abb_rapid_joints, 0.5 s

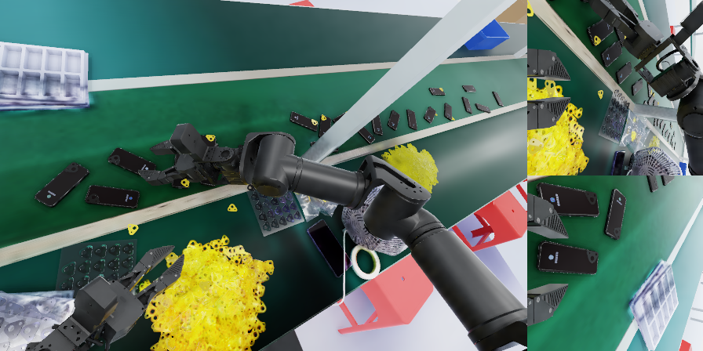R joints -65 -19 81 -71 -66 28 0, 613 104 40, 47 61 -64, 80 -61 1, 64. L joints 21 44 3 -130 27 30 -43, 359 119 82, 39 -80 -46, -88 -47 7, 24. Camera 297 162 691, 26 -46 -85, -38 -86 34
T_ROB_R: MoveAbsJ [-65.4,-19.2,81.2,-71.1,-65.8,28.1,0.1], vmax, fine, tool0;
T_ROB_R: g_MoveTo 64.3;
T_ROB_L: MoveAbsJ [20.6,44.4,3.5,-129.7,26.5,30.1,-43.2], vmax, fine, tool0;
T_ROB_L: g_MoveTo 23.9;

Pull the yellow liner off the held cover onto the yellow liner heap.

T_ROB_R: MoveAbsJ [-64.2,-20.5,77.9,-76.7,-72.0,33.7,-11.6], vmax, fine, tool0;
T_ROB_R: g_MoveTo 64.6;
T_ROB_L: MoveAbsJ [27.3,43.9,5.2,-136.2,23.1,31.5,-41.0], vmax, fine, tool0;
T_ROB_L: g_MoveTo 16.6;
